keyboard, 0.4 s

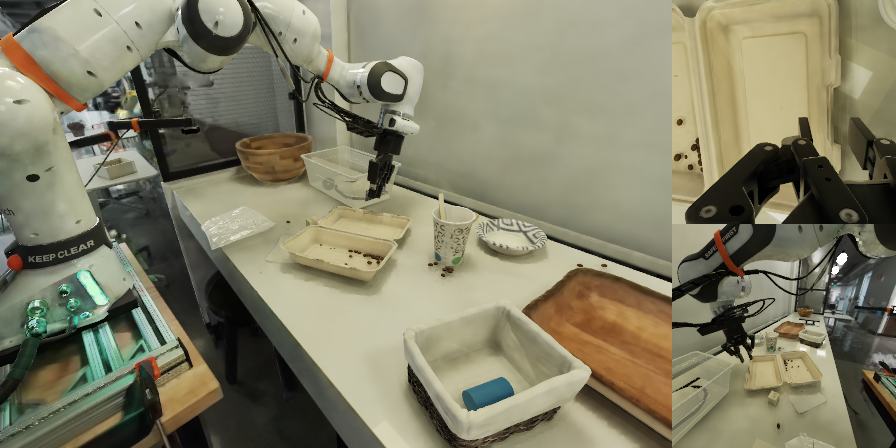R 90 344 849, -29 93 -24, 45 35 82, 35. Camera 430, -2 45 89, 100 5 0

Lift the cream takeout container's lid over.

> a2 f3 w3 q1 x1
